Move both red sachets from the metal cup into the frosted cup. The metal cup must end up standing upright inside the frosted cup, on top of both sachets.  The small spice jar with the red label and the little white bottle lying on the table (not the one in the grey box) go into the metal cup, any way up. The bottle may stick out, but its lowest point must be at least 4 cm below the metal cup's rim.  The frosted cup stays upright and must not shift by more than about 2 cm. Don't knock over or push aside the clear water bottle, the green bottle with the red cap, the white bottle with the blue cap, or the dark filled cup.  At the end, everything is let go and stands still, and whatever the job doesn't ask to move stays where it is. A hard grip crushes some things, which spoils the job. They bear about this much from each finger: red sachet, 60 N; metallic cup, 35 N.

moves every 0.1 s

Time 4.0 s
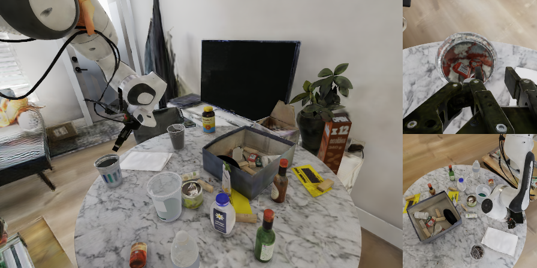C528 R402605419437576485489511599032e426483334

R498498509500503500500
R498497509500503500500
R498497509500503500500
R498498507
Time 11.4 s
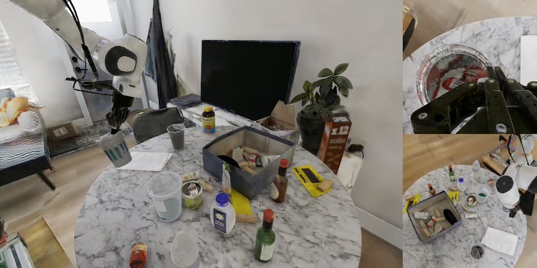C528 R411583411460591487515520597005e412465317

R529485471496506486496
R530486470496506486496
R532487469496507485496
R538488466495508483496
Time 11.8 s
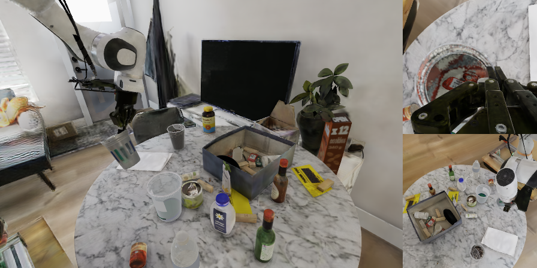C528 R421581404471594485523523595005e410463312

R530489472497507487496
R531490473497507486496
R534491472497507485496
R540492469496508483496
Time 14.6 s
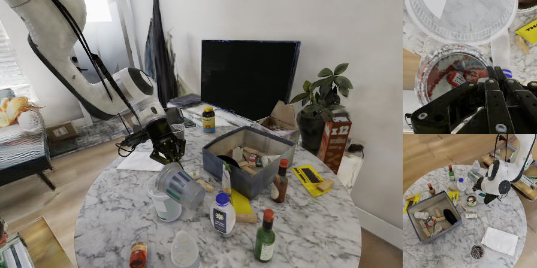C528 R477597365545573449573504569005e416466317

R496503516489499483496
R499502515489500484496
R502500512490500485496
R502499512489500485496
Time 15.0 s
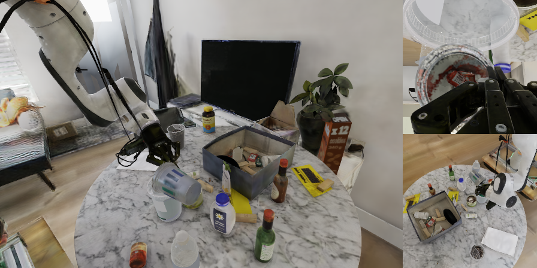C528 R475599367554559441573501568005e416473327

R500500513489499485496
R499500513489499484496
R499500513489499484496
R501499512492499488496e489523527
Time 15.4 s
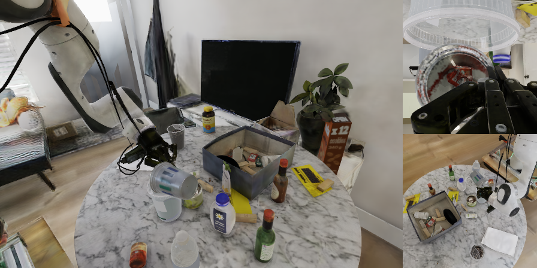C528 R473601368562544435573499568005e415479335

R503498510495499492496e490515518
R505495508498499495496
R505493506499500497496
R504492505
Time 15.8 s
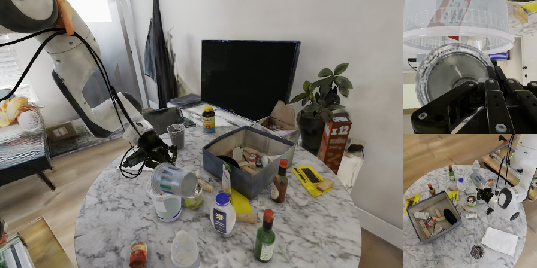C528 R473602370564540434572498569005e413483339

R503492504
R501494503
R500497502
hold
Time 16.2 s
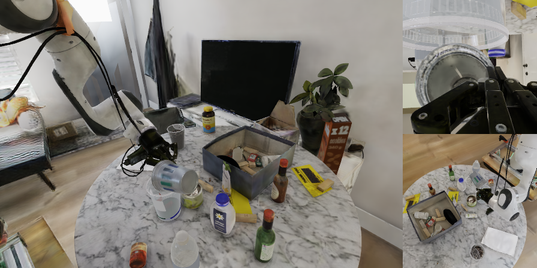C528 R474600371564539434573497569005e413483339

hold
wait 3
R500497500503499504496
R499494501506499508496
R498490502512499514496
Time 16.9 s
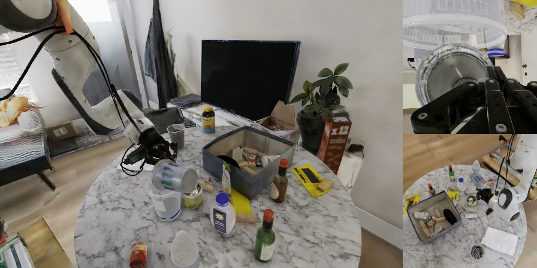C528 R474599372564541435572497569005e413481338

R497487501517500520496
R494483497520500524496
R492480494521500526496
R488480493521500526496
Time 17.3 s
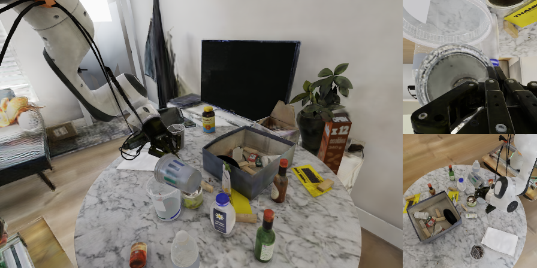C528 R475595374553562443573500568005e414473327

R486481494522499526496
R485483495522499525496
R485483496522499524496
R486483496521499524496
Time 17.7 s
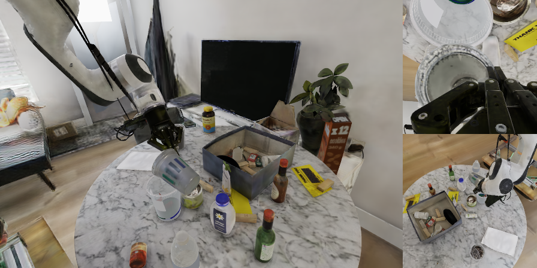C528 R474590374535583456573505568005e413464314

R486483497522499523496
R488482498522499523496
R490482498522499522496
R491481499522500522496
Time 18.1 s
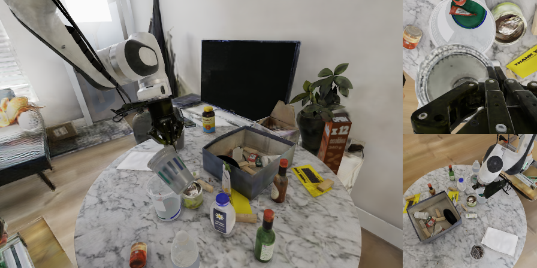C528 R471585375513595473571509570005e411460304

R493481499522500521496
R494481500522500521496
R495481500522501520496
R495481501522501520496
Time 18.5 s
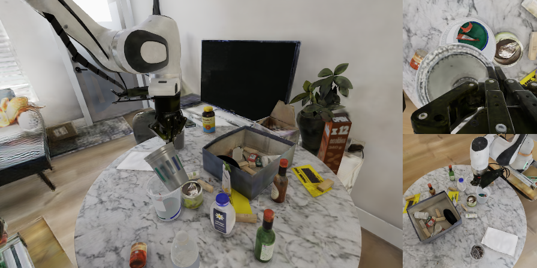C528 R470580376491599493569512572005e410458298

R495480500521501520496
R494479499521501520496
R494478499520501521496
R495486500520501521496
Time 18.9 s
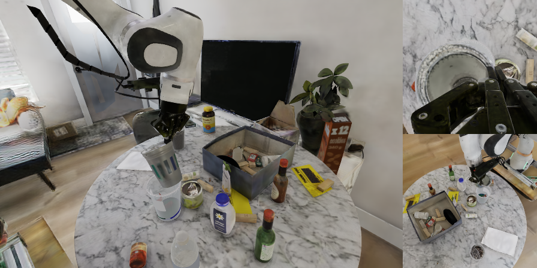C528 R468576376470595512566512574005e411457295

R497493501520501521496
R499513502516502518496
R502531503513502515496
R503542504509501512496
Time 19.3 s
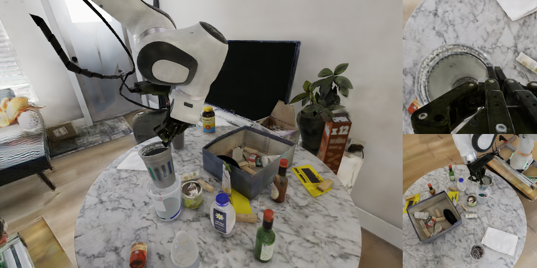C528 R466579375454585527564511576005e415459297

R503538504507501509496
R504534504505502507496
R507527505505502505496
R508522505504503504496
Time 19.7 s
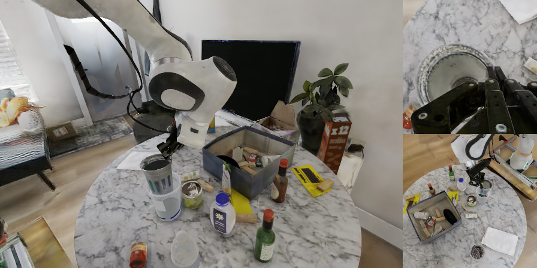C528 R465590375448580530563512577005e422462303

R509519504504503503496
R509516504503503502496
R509514503503503502496
R509512503503503501496
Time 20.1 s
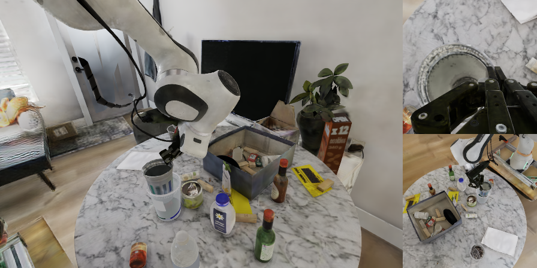C528 R465595376446578531562513578005e425464306

R509511503503504501496
R508510503503504501496
R508510503503504501496
R509509503502504501496
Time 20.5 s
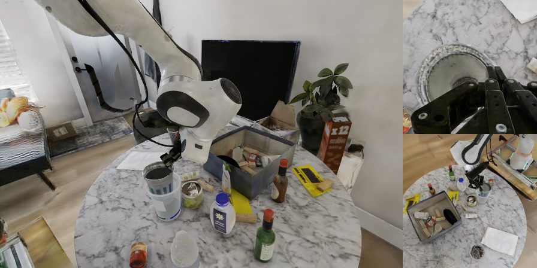C528 R465597376444577532562512578005e426466307

R509506503502504500496
R509504504501503500496
R508502504501503500496
R508501503501503500496
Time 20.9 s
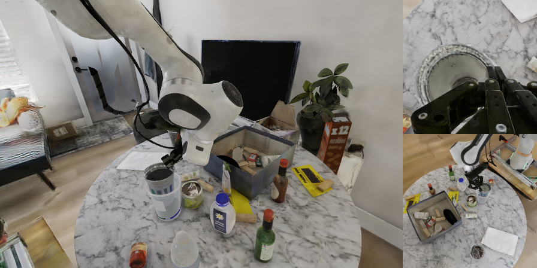C528 R466598376444577532562512578005e427466308

R507501503501503500496
R506501502501503500496
R506501502501503500496
R504501502
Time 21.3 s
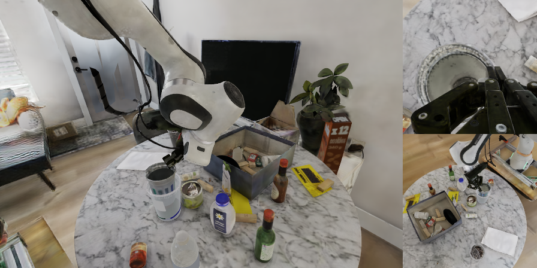C528 R467598376445576534563512577005e428467308

R502501502
R501501502
hold
hold
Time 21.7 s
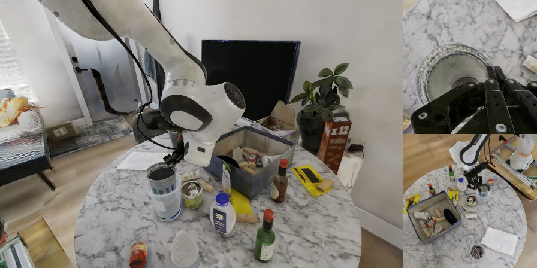C528 R467599377445576534564512576005e428467308

hold
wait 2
R500503499
R500506499
R500509499
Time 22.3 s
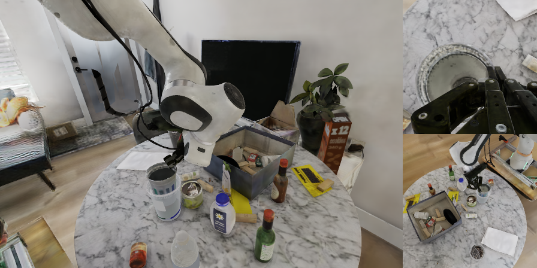C528 R467599377445576534564512576005e429467308

R499511499
R499511500
R499511500
R500511500
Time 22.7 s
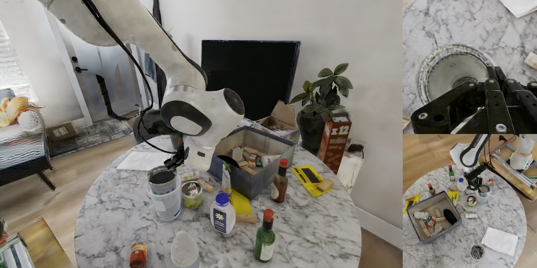C528 R467602376445576534564512576005e430468309

R500510500
R500510500
R500510501
R500509501
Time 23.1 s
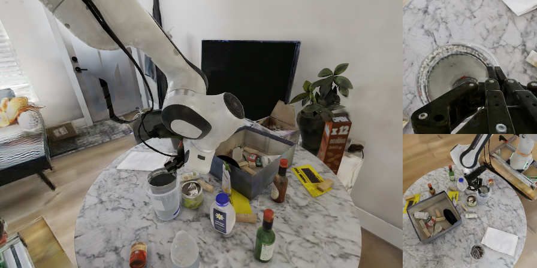C528 R467604376445576534564512576005e431469310

R500511501
R500514500
R500500500500500500496
hold
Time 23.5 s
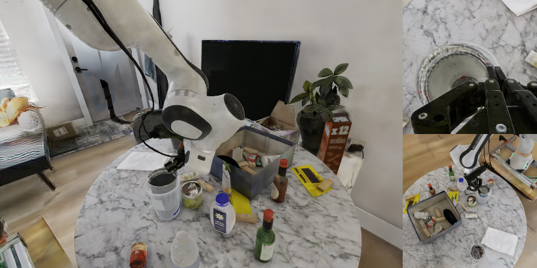C528 R467605377445576535565512575005e431469310

hold
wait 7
R504487498500500500514
R509474496500500500508
R507464480501504500507
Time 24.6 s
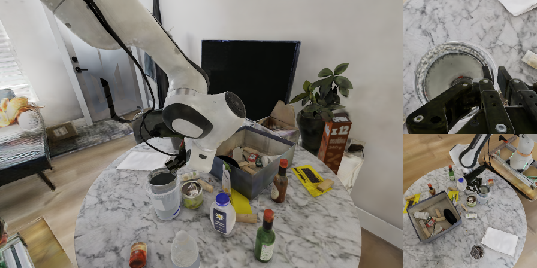C528 R469603377446576536565510575014e430468309

R501457463502508501500
R491464449502511502500
R480473442503513502500
R472482442504514502500
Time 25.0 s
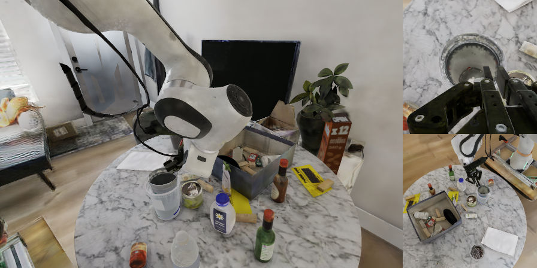C528 R471596365450576543573509568013e425463301

R473487459504510501500
R475492462505510500500
R477495462505511499500
R477498457505513499500
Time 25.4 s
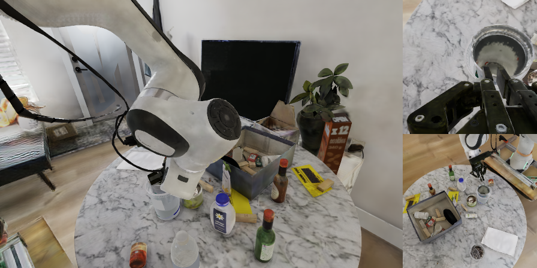C528 R465595354454574549579509561013e419459293

R481497465505511499500
R481498465506511498500
R481499464506512498500
R480502459506514498500
